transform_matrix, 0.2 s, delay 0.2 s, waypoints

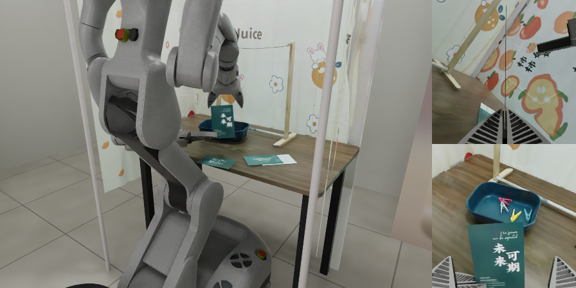R 310 -35 231, 56 38 -73, 56 -83 0, 119. L 285 3 103, 60 -80 5, -67 -47 57, 1. Camera -693 -689 516, 77 54 -35, 57 -82 0
right matrix: 0.605 0.563 0.563 0.310 0.413 -0.827 0.382 -0.035 0.680 0.002 -0.733 0.231; gripper: 0.119
left matrix: 0.437 -0.674 0.595 0.285 0.374 -0.466 -0.802 0.003 0.818 0.573 0.049 0.103; gripper: 0.001

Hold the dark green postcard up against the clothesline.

right matrix: 0.607 0.560 0.563 0.309 0.409 -0.828 0.383 -0.036 0.681 -0.002 -0.732 0.231
left matrix: 0.447 -0.675 0.587 0.286 0.374 -0.456 -0.808 0.002 0.813 0.580 0.049 0.105; gripper: 0.000
